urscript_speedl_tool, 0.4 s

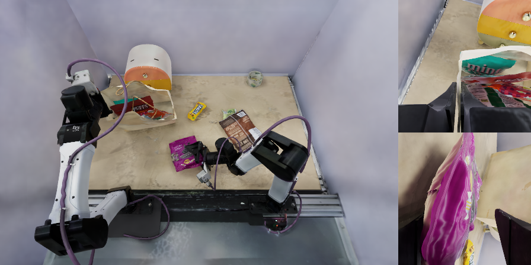R -35 807 327, -93 36 4, -34 -92 20, 86. L -364 566 433, -25 42 87, 95 -5 30, 4. Camera 857, 0 88 48, 100 0 0

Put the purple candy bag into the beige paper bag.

speedl(in_tool([-0.001, -0.003, -0.005, 0.01, -0.01, -0.01]), a=5) # right
rq_move(39) # right
speedl(in_tool([0.000, 0.000, 0.000, 0.00, 0.00, -0.01]), a=5) # left
rq_move(255) # left
